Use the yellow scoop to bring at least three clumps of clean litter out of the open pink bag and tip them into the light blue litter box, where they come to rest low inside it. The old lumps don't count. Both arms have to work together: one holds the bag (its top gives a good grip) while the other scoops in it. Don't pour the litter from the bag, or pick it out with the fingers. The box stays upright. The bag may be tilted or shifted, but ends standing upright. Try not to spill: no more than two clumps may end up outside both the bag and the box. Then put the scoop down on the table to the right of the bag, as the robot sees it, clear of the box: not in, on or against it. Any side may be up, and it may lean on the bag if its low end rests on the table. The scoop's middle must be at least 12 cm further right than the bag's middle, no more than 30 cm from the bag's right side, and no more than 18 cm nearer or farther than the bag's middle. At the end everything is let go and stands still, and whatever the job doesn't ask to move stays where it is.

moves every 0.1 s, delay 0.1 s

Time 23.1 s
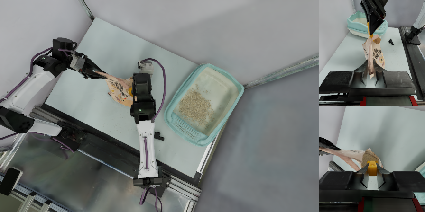C583 R470665296473566570594534504021 L433662305595517473473499404015

R492506498500498504490 L500501503
R493507500495498505490 L500501503
R494507503489498507490 L500501503
R495508504485498510490 L501501502
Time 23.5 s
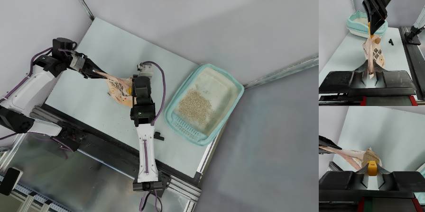C583 R469664296472564572594534506021 L433662305595517473473499404015

R496511502486499511490 L500501502
R497514496489499512490 L500501503
R500512493494500508490 L500501503
R500508494499500506490 L500501502
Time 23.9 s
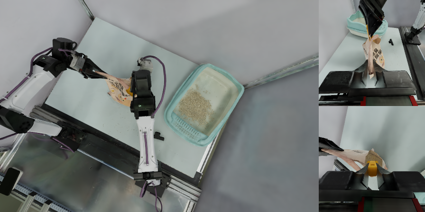C583 R467666298467568566591541504021 L433662305595517473473499404015

R498506493504501503490 L501501502
R498502492509501500490 L500501502
R498502493509503499490 L500501502
R497502495509504498490 L500500502
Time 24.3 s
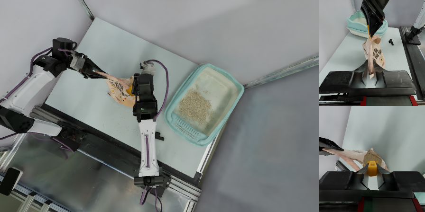C583 R468667297466563570590543504022 L433662305595517473473499404015

R496503497505508499490 L500501502
R495504499503510500490
R496504500500513501490
R497505501500514501490
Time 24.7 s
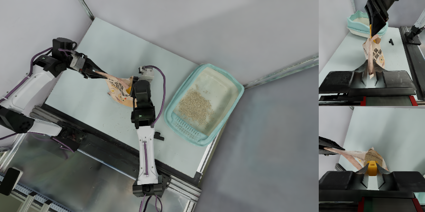C583 R466666295471559576590543501021 L433662305595517474474499404015

R500504501499512501490
R502503501500508500490
R503503501500505500490
R503503501500504500490
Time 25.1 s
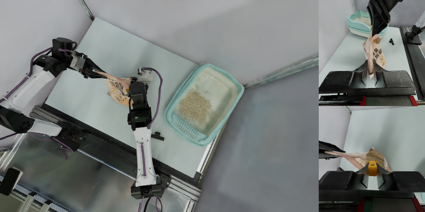C583 R465667295476559577590543495021 L433662305595518474474499403015

R503503501500503500490
R502503500
R502502500
R502502500
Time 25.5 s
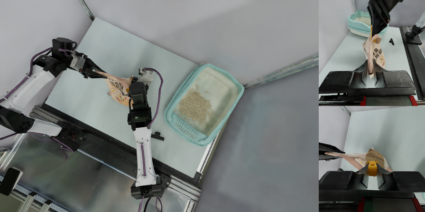C583 R466667295477559577589544493021 L433662305595518474474500403015

R501502500
R501502501
hold
R501502500
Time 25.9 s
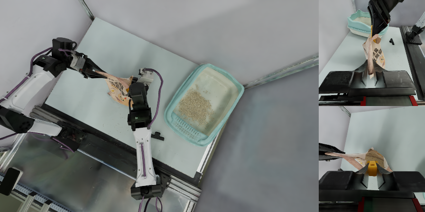C583 R466667295478559578589544492021 L433662305595518474474500403015

R501502500
R501502500
R501502500
R501502500
R500502500499504499490
R500501500499507500490
R500502499499509500490
R500502499499510501490
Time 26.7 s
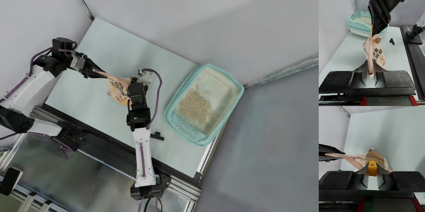C583 R465667295480559579589544490021 L433662305595518475474500403015

R501502499499507501490
R501502499499505502490
R501503500499503502490
R501503499499502502490
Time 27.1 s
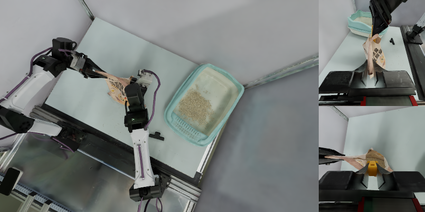C583 R465667295485558580589543485021 L433662305595518475474500403015

R500502499
R500502499
R500502499
R499502499
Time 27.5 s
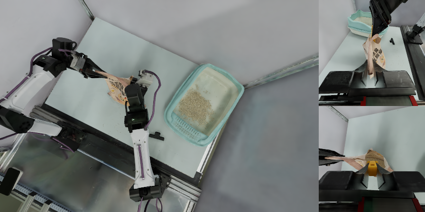C583 R466667295486558580588544483021 L432662305595518475474500403015

R499502499
R499502499
R499501499
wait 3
R500502499500498501490
R501503499502497501490
R503505498505495502490
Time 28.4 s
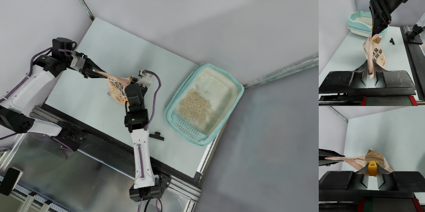C583 R466667295486558580588545483021 L432662305595518475474500403015

R504506498507493502490
R506507499509491502490
R506507501510489502490
R506507502511489501490
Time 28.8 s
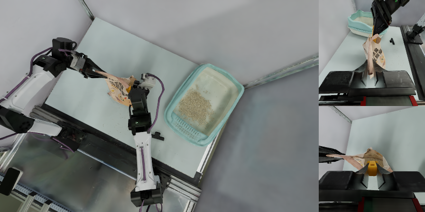C583 R467668294481552583586549489021 L432662305595518475474500403015

R505506502511488501490
R503505502509492499490
R502504502507496499490
R499502501504502498490
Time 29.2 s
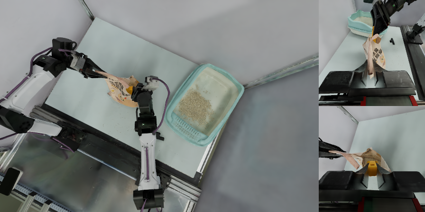C583 R468670294472544586584554500021 L432662305595518475474500403015

R499502501502507498490
R500501501500511498490
R499501501499514498490
R499501501499515498490
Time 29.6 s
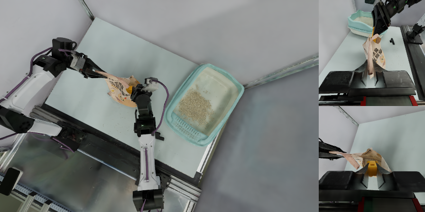C583 R467670294477542588584554496021 L432662305595518475474500403015

R500502500498516499490
R502502499498515499490
R504502500498514499490
R506501500498511498490
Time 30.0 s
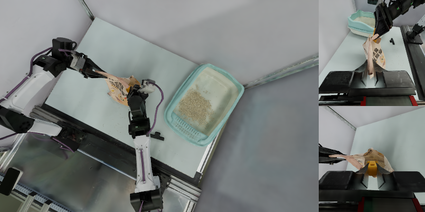C583 R465670293485543589583555488021 L432662305595518475474500403015

R508501501499508498490
R508501501499506497490
R508501502500505497490
R508501502500504497490
